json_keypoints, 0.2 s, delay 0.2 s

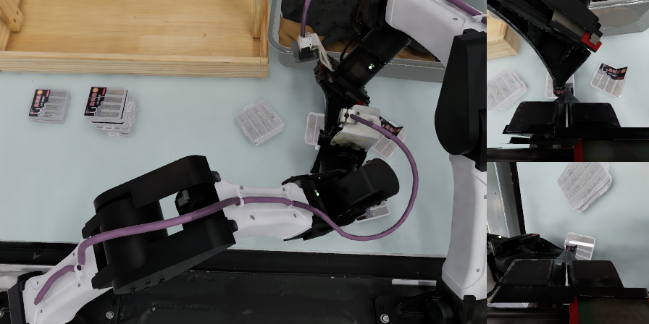R 334 -146 47, -41 60 -69, 85 -2 -53, 0. L 309 -158 28, 93 -16 -33, -19 -98 -5, 0. Camera 0 -1 708, 36 1 -93, 1 -100 -1
{"right": {"points": [383.5, -218.1, 129.4, 325.7, -146.0, 52.3, 342.7, -146.3, 41.8]}, "left": {"points": [197.7, -138.6, 68.1, 307.3, -167.5, 27.5, 311.0, -147.9, 28.6]}}

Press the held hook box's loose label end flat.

{"right": {"points": [391.8, -195.0, 124.2, 337.1, -121.4, 46.2, 354.4, -121.7, 36.3]}, "left": {"points": [192.7, -131.6, 44.7, 300.1, -160.5, -1.4, 304.4, -141.0, 0.7]}}
